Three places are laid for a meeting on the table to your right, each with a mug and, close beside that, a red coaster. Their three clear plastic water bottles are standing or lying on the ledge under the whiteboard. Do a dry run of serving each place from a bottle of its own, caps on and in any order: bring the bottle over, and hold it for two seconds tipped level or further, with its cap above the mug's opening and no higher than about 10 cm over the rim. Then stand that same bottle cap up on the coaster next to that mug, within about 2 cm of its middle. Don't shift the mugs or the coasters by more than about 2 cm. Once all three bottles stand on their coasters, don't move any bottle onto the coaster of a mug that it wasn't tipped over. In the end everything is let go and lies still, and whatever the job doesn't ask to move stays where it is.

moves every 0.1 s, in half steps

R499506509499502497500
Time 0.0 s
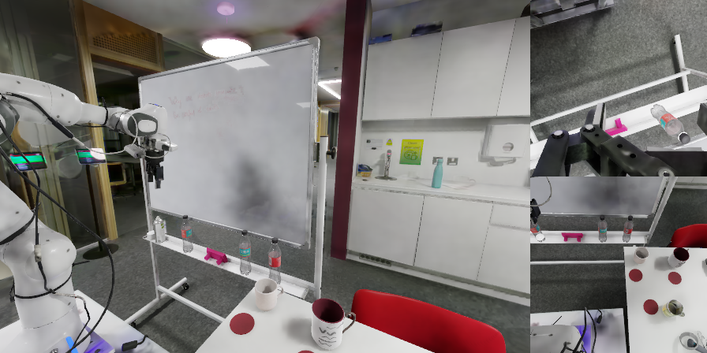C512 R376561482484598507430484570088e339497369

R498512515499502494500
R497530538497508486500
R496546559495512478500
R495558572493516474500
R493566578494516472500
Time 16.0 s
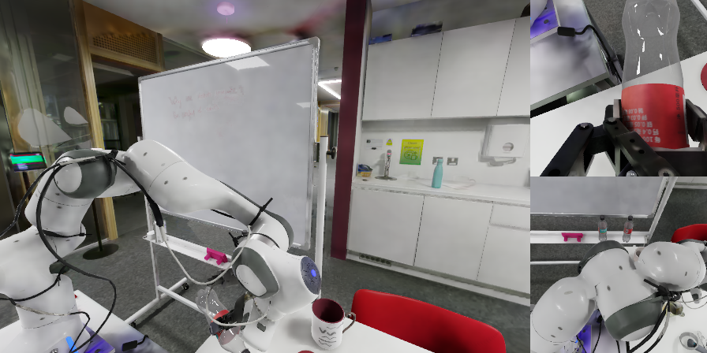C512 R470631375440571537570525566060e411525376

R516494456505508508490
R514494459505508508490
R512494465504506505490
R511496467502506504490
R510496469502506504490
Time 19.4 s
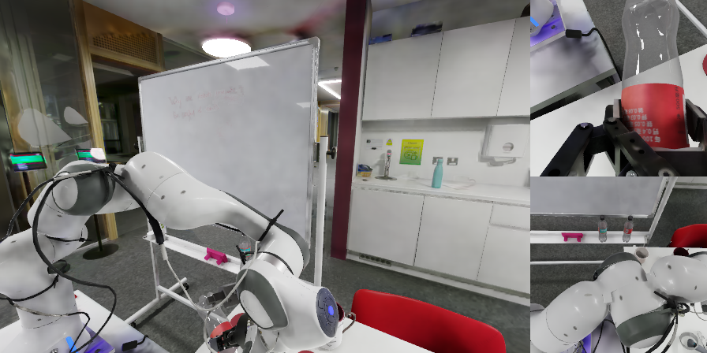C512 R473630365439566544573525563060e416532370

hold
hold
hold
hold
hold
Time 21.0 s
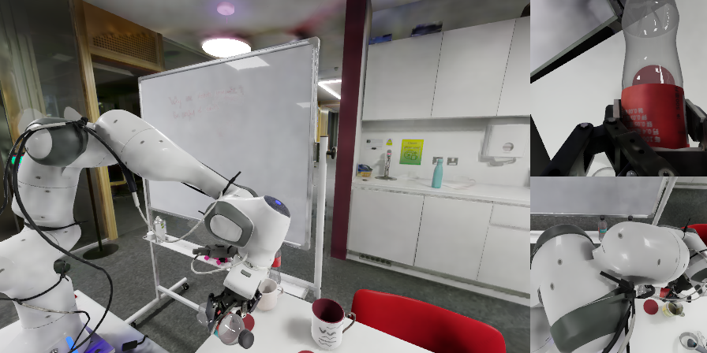C512 R474621364465594500579530553060e391508383

R478476493453494461490
R483478494454492460490
R484480495457492459490
R489482495458490457490
R490484496460490458490
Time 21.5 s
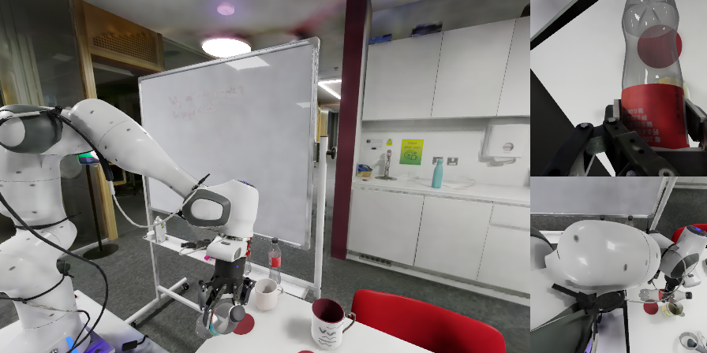C512 R473617361486594470585528546060e376500383

R493486496461488457490
R496488500461486457490
R499494502464486456490
R500496504464484456490
R501504506465484457490
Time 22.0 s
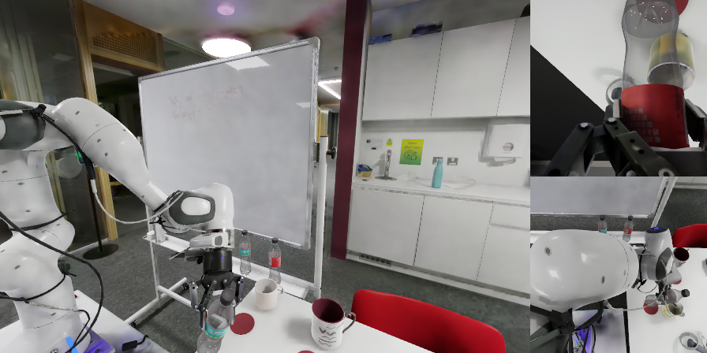C512 R472615358510582444588519543060e367498381

R502510508467482455490
R504530509468480457490
R504548509470478458490
R499566516478480467490
R500578523486482477490
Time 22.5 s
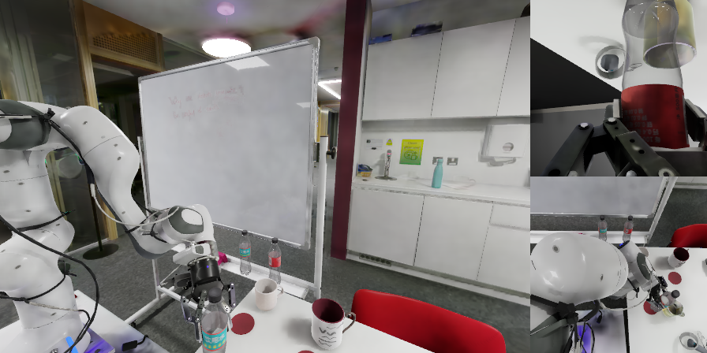C512 R471621356533562429588506547060e368498383

R502572527492484486490
R507564526498488492490
R510556522500490496490
R512542519503490499490
R514536518502490501490
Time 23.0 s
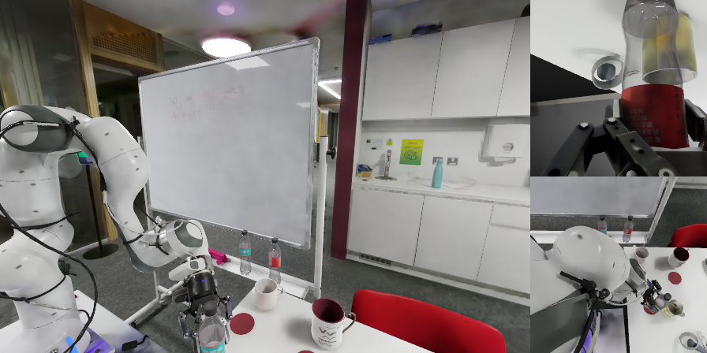C512 R470631357538558428587503548060e375500386

R514530518502490501490
R517526518502490501490
R519526519502490501490
R519528519503490499490
R519524519503490499490
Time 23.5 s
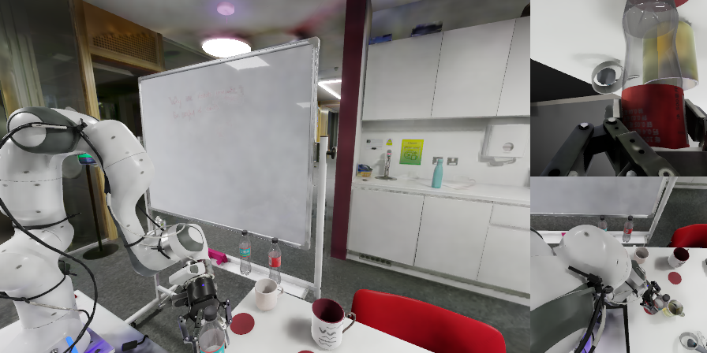C512 R470634357538558428587503548060e378501387

R516526520502490501490
R516526520502490501490
R516522520502490501490
R518518521503490502490
R518514521503490502490
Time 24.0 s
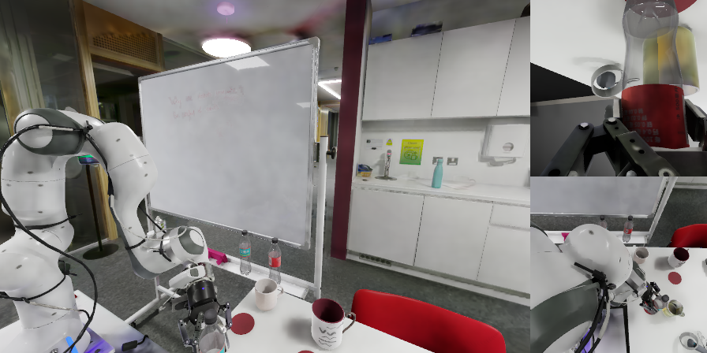C512 R470636357538558428587503549060e380502388

R518512521503490502490
R517510518502490501490
R514510518502490501490
R512510515502492501490
R508508510
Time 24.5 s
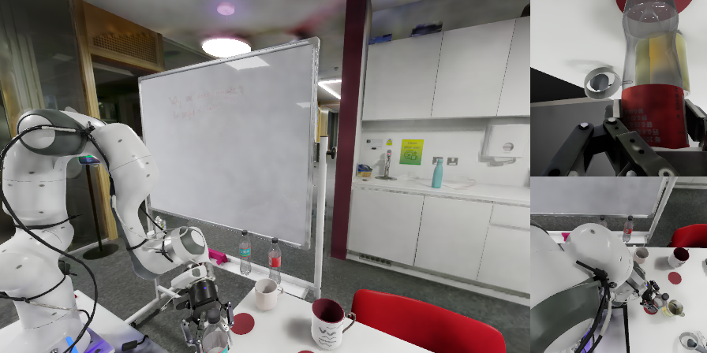C512 R471637359540559430586503552060e380502389

R504504505
hold
hold
hold
R500498500500500500529
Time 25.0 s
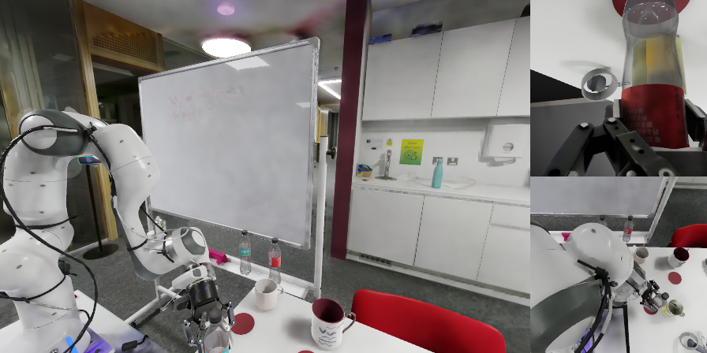C512 R472638359541559430585503552060e381503389

R500498500500500500529
R498498499500500500529
R498498499500500500522
R485480521500500500513
R471460543
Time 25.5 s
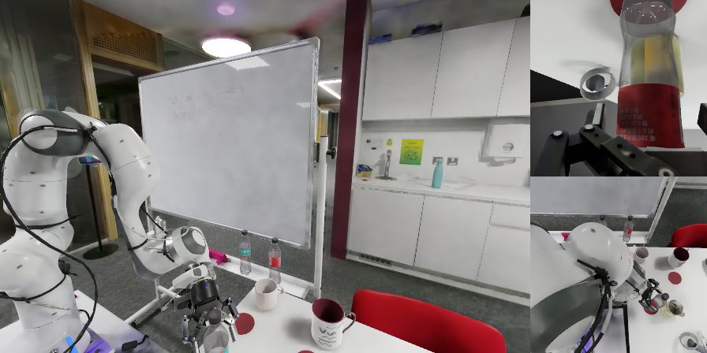C512 R472637361542559431585502553089e380502389

R455438568
R437420581
R436428587496494502500
R440444585495488504500
R446460579496486507500
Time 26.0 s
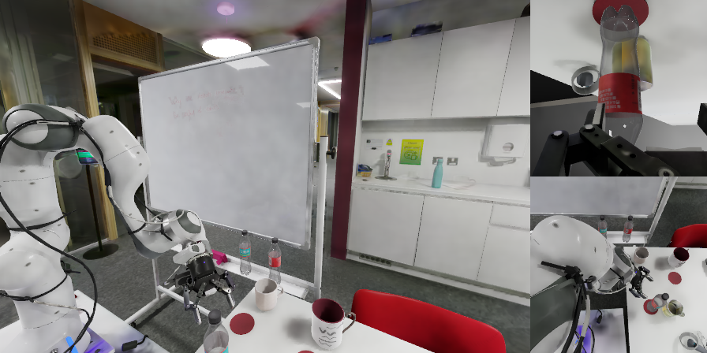C512 R468628379546559434582499557089e370499389

R455476576496484507500
R463484578494482506500
R467490579494480506500
R470494578492480505500
R473498580492480505500
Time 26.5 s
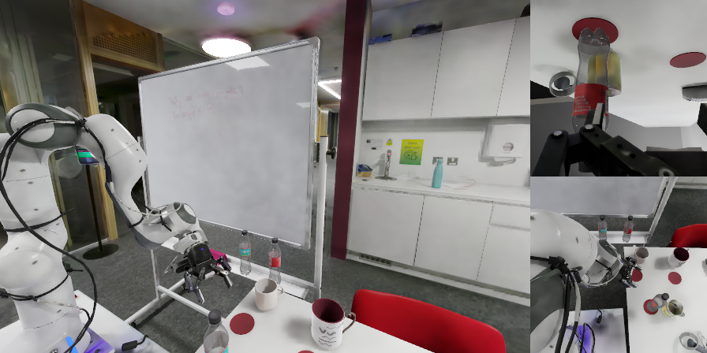C512 R465627397555560442573499568089e366498391

R476500579492480505500
R479504579492480505500
R482506581492478505500
R489510582492478505500
R495510587493476503500
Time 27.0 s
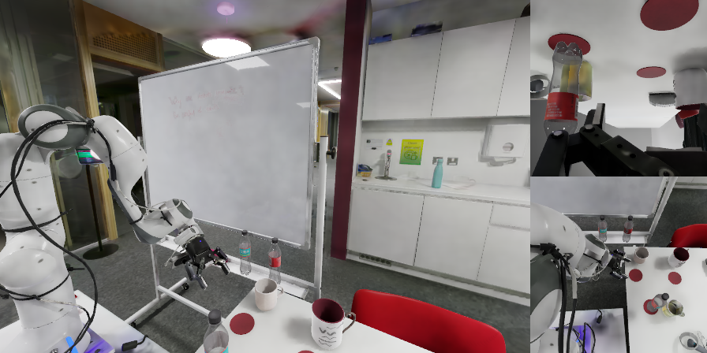C512 R462628414563560450562500579089e366498394

R500512590493476503500
R502516591495474504500
R501518593495474504500
R502520595495474504500
R502520595495474504500
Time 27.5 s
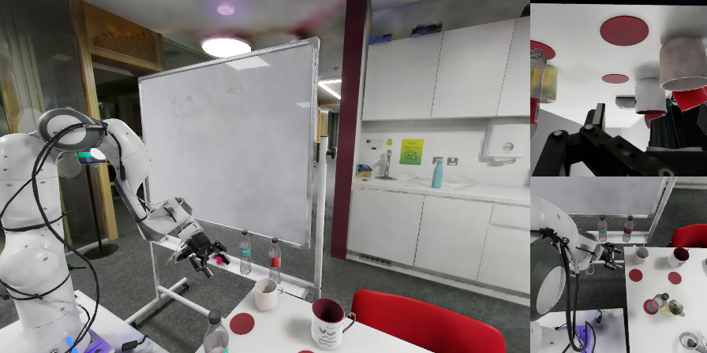C512 R461630432570559461548501587089e368500400

R501520597496474502500
R501520597496474502500
R501522597498474503500
R501522597498474503500
R501522597498474503500
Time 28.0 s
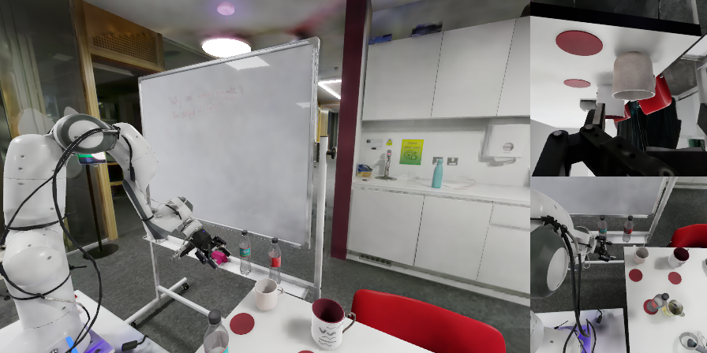C512 R461633451576560473533500594089e371503406

R501522597496474502500
R500522599496474502500
R498522600496474502500
R498522600496474502500
R500522602496472502500
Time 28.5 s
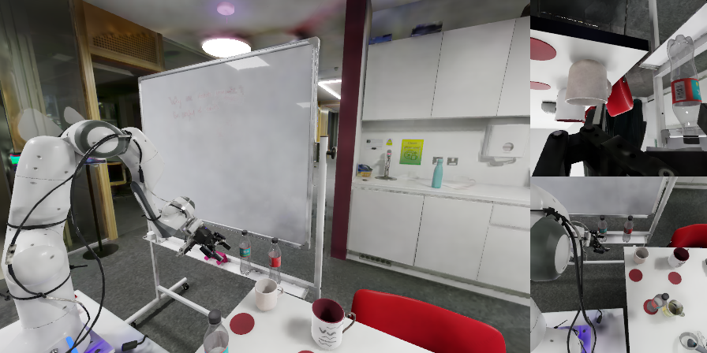C512 R460636469579560486518500598089e374506412

R500522602496472502500
R500522599496472502500
R500522599496474502500
R498522600496474502500
R499520596496474502500
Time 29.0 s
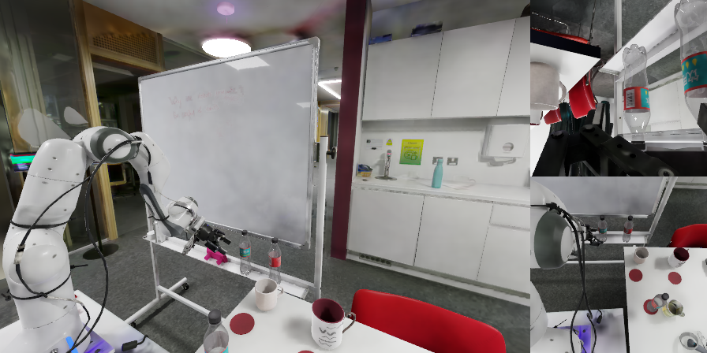C512 R459638487580560500501499600089e377510418

R499518573496480502500
R501516562496482502500
R501514555496484502500
R500510552496486502500
R500508545497486501500
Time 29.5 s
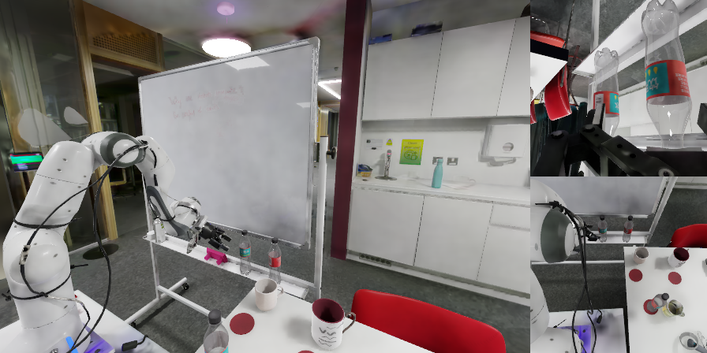C512 R458640498580560508491499600089e379514422

R499508539497488501500
R499508532497490501500
R499508528497492501500
R497506527496492502500
R497506527496492502500
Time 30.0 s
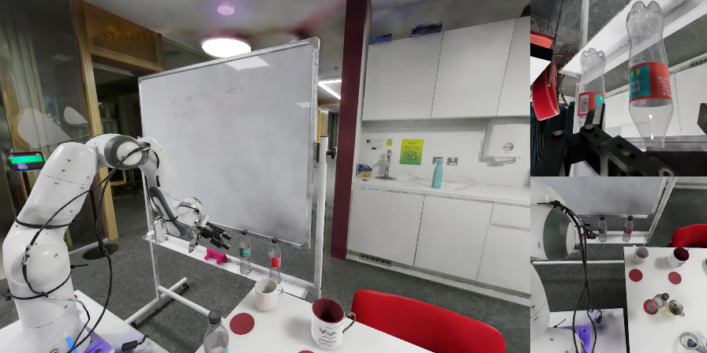C512 R458641503579560511487499599089e380515424

R499504525497492501500
R500504519497494501500
R500504512497494501500
R499504509
R499502506
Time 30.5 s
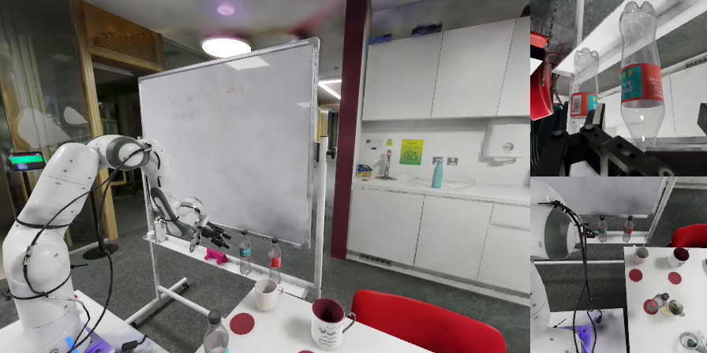C512 R458642505579560513485499599089e380516425

R500502504
R500502504
R500502504
hold
hold
